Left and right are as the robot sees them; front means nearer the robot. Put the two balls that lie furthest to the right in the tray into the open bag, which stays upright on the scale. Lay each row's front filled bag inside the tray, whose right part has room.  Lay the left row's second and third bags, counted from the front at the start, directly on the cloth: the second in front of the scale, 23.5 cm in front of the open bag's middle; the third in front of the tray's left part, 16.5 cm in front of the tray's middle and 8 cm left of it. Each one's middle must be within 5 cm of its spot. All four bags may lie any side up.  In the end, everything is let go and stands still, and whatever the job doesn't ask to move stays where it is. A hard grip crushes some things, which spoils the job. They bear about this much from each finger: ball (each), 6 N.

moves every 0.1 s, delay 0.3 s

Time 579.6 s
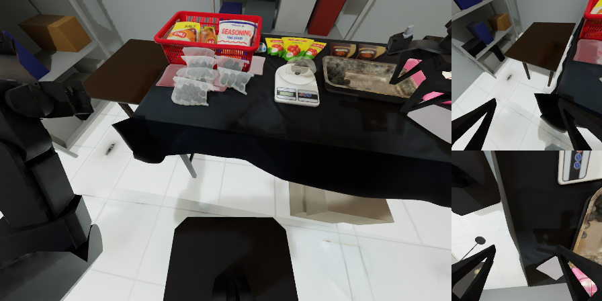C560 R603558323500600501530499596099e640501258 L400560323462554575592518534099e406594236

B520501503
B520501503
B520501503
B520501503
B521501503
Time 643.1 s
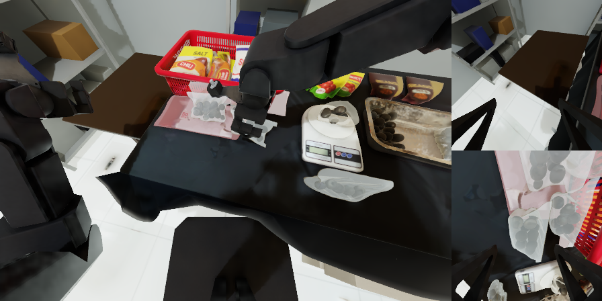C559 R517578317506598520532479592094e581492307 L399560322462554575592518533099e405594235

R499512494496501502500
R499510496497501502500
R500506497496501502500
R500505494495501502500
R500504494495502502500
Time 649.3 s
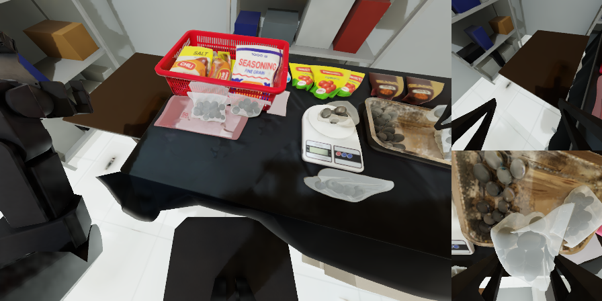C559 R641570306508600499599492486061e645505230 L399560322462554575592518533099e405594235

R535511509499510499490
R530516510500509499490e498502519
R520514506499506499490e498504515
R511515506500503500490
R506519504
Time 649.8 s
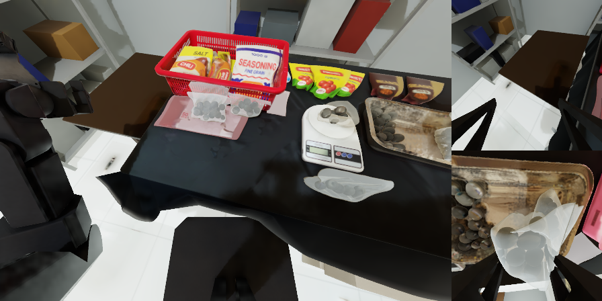C559 R659573309507600499595493469061e645505233 L399560322462554575592518533099e405594235

R503522501
R503514499
R504514497497501499490
R504515497
R504516496
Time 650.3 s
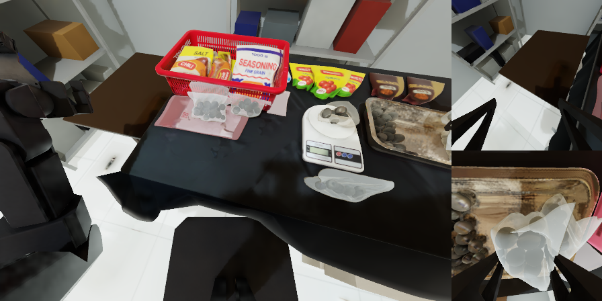C559 R662579311507600501594494467061e645506238 L399560322462554575592518533099e405594235

R505515495497502499490
R504512498
R502508502
R501508503
R500505503
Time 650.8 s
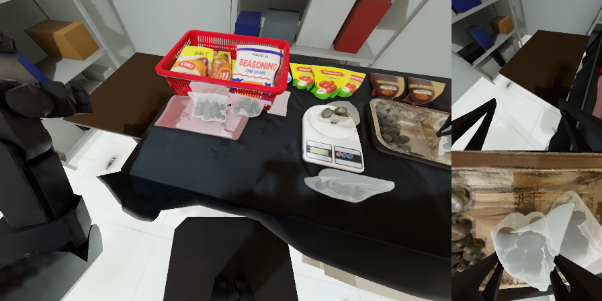C559 R663585310507600499594493466061e644507239 L399560322462554575592518533099e405594235

R500503503
R501502503
R501501503
R501501503
R500501503
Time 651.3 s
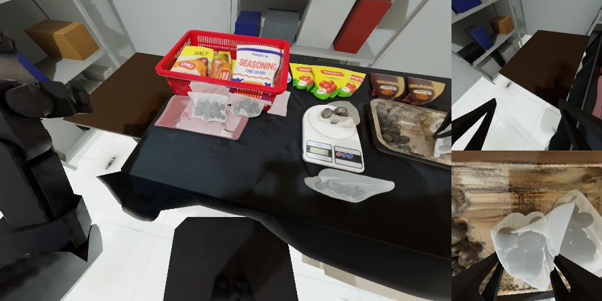C559 R663587310507600499594493465061e644507240 L399560322462554575592518533099e405594235

R500500502
hold
hold
R500500501500500500519
R500500501500500500519
R500500501500499500517
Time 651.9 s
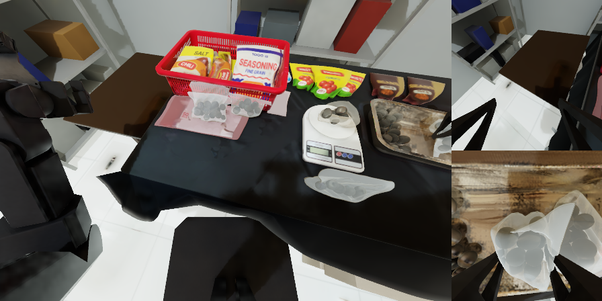C559 R663587310507600498594492465061e644507241 L399560322462554575592518533099e405594235

hold
hold
hold
hold
R499478500
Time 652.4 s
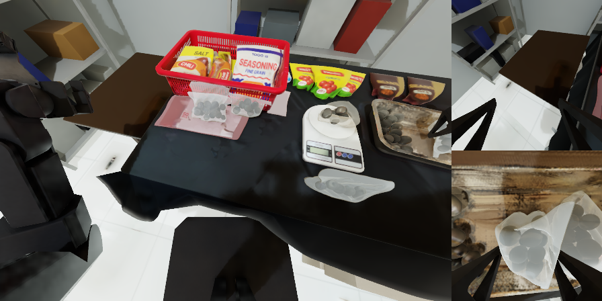C559 R663587311507600498594493466076e644506241 L399560322462554575592518533099e405594235

R497456501
R486446506504498500500
R473449507505494501500
R460471504503489500500
R455486505504487499500
R454496501502486500500
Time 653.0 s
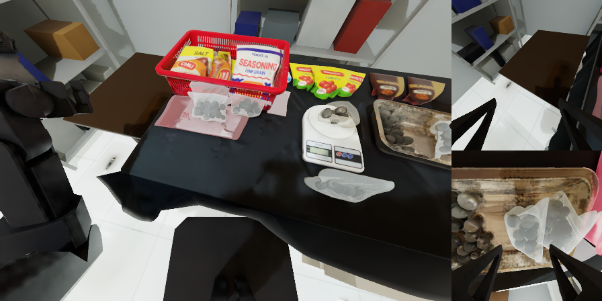C559 R662574310509600495593490465077e644505238 L399560322462554575592518533099e405594235

R455496500502487500500
R456494501502487499500
R455494500502486499500
R455494501502487499518
R454494502502487499518
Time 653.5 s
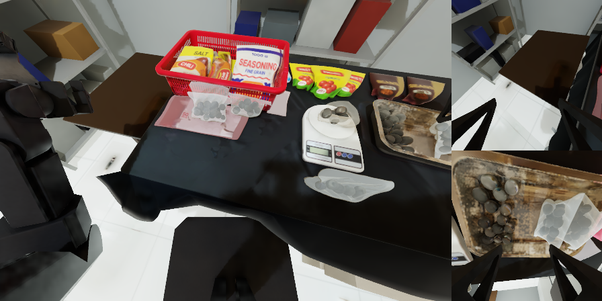C559 R645569311510599499597490480077e645505235 L399560322462554575592518533099e405594235

R453494503503486499512
R451494504503485499500
R452494503502485499500
R453494502502485498500
R453495502502485498500
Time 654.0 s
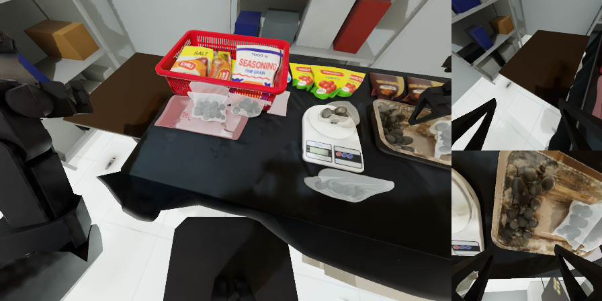C559 R625568311512599502599488497094e644504238 L399560322462554575592518533099e405594235

R452496501501485499500
R453496501501486499500
R453496501502486499500
R452497500501485499500
R453499498500485499500
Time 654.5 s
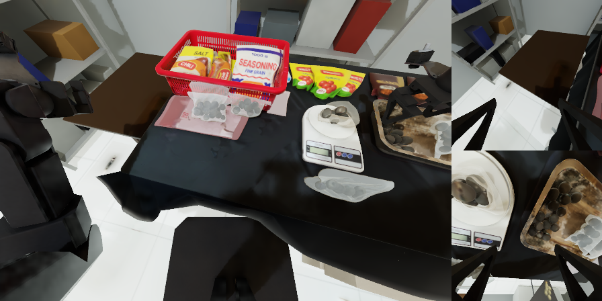C559 R609567312514599506598486513094e642502245 L399560322462554575592518533099e405594235

R454500498500486499500
R454500498501486499500e482485532
R454500498500486499500e479484534
R456498497500486497500
R456496500501486499500
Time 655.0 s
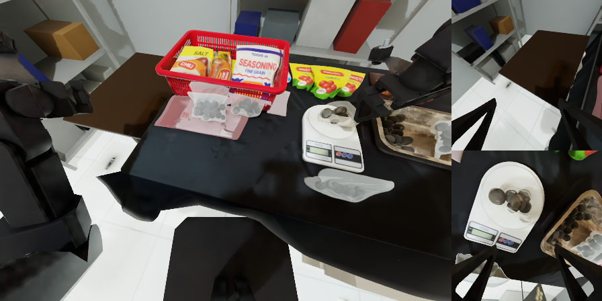C559 R588566315513598512594484531094e636498260 L399560322462554575592518533099e405594235

R456497498501486499500
R456498499501486499500
R455500497500485499500
R457501497500486499500e468487531
R457501498500487499500e466486529
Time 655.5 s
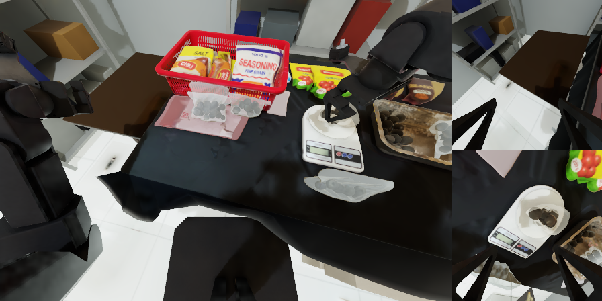C559 R570565317515598516586479547094e625492275 L399560322462554575592518533099e405594235

R460499499500487497500
R460497501501487498500
R460498502501488499500
R459498504501488499500
R460499505501488499500
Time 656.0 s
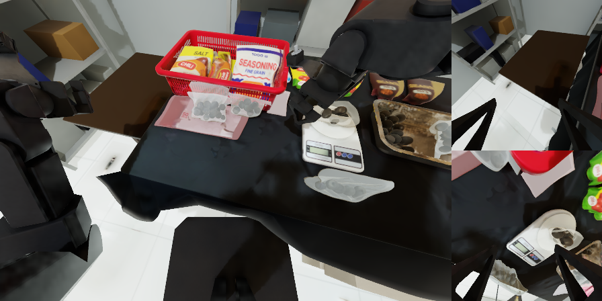C559 R552566318514597518576478562094e612489288 L399560322462554575592518533099e405594235

R460501504500489499500e462491519
R460502504500489499500e461491517
R461499506502489498500
R463498508502489498500
R462498508502489499500
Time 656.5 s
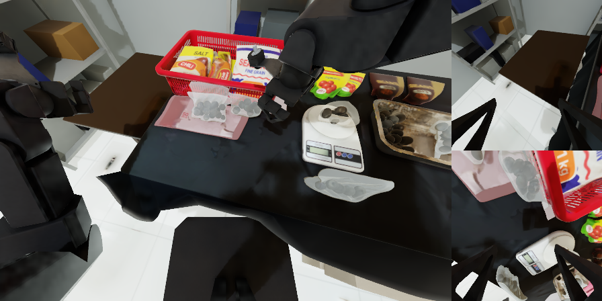C559 R531566320511597521561477576094e594486299 L399560322462554575592518533099e405594235

R461499508502490499500
R461498507502489499500
R460499507501489499500
R461500506501490499500e463495505
R460501506501490499500e462496504
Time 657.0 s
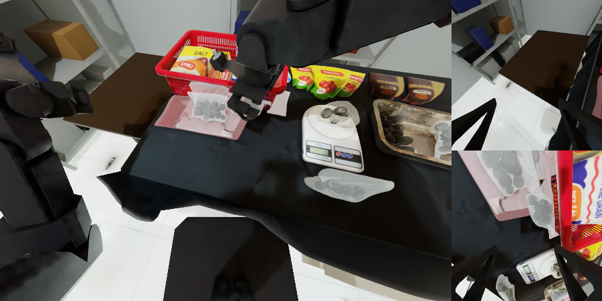C559 R514566324510596526546472584094e577485305 L399560322462554575592518533099e405594235

R461500506501489498500
R465500507501491499500
R477499506502495500500
R481498504501495500500
R481500501500494499500
